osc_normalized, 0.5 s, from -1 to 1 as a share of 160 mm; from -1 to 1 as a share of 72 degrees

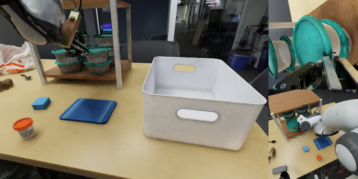R 599 294 187, 77 6 -63, -63 -8 -78, 13. Camera 174 -316 338, 71 54 -46, 59 -80 -2

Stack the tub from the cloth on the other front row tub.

[-0.004, 0.000, -0.032, 0.002, 0.002, 0.000, 1.00]
